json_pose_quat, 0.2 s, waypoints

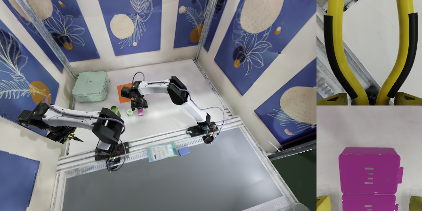R 258 88 17, 9 -1 -100, 1 -100 1, 59. L 77 474 177, 12 17 -98, 81 -58 0, 35. Camera -272 89 813, 55 -14 -83, -25 -97 1
{"right": {"position": [0.258, 0.088, 0.017], "rotation": [0.003, 0.999, 0.003, 0.046], "gripper": 0.059}, "left": {"position": [0.077, 0.474, 0.177], "rotation": [0.047, -0.885, -0.454, -0.091], "gripper": 0.035}}

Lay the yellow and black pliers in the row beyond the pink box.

{"right": {"gripper": 0.060}, "left": {"position": [0.097, 0.454, 0.184], "rotation": [0.050, -0.885, -0.454, -0.095], "gripper": 0.000}}
